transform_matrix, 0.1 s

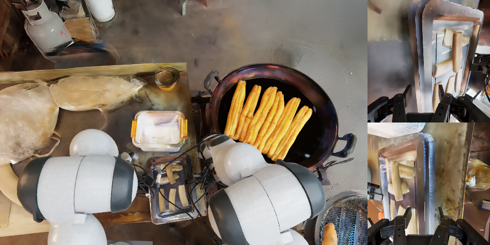R 324 -33 40, -11 61 -78, 14 -77 -62, 56. L 291 154 40, -16 -67 -72, 13 -74 66, 55. Camera 69 -6 1148, 45 2 -89, 3 -100 0
right matrix: 0.984 0.137 -0.112 0.324 0.177 -0.773 0.609 -0.033 -0.003 -0.620 -0.785 0.040; gripper: 0.056
left matrix: 0.977 0.133 -0.163 0.291 -0.011 -0.743 -0.669 0.154 -0.211 0.656 -0.725 0.040; gripper: 0.055

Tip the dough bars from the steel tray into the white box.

right matrix: 0.984 0.137 -0.112 0.323 0.177 -0.773 0.609 -0.033 -0.003 -0.620 -0.785 0.040; gripper: 0.055
left matrix: 0.978 0.132 -0.162 0.290 -0.012 -0.740 -0.672 0.153 -0.209 0.659 -0.723 0.043; gripper: 0.056
